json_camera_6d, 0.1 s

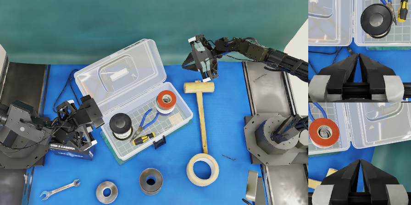R 108 -129 950, -70 22 68, -35 -94 -6, 0. L -203 62 869, 30 -8 95, 51 86 -9, 0. Camera 1018, 2 -40 -91
{"right": {"position": [0.108, -0.129, 0.950], "rotation": [-0.626, 0.278, -0.729, -0.348, -0.936, -0.059], "gripper": 0.000}, "left": {"position": [-0.203, 0.062, 0.869], "rotation": [0.805, -0.511, -0.300, 0.509, 0.856, -0.092], "gripper": 0.000}}

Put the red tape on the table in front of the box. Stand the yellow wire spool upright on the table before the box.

{"right": {"position": [0.114, -0.090, 0.951], "rotation": [-0.648, 0.278, -0.709, -0.407, -0.913, 0.014], "gripper": 0.000}, "left": {"position": [-0.173, 0.086, 0.877], "rotation": [0.810, -0.520, -0.271, 0.504, 0.853, -0.133], "gripper": 0.000}}
